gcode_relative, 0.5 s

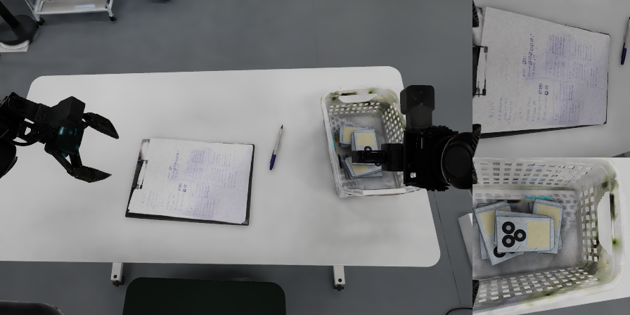R 464 -489 126, 43 0 -90, 1 -100 0, 94. L 451 132 138, 0 -53 -85, -100 0 0, 94. Camera 133 -214 858, 41 8 -91, 3 -100 -7

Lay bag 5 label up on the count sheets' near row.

T1 G91 G1 X-0.4 Y0.5 Z-0.5
T2 G91 G1 X-0.5 Y-0.3 Z-0.3
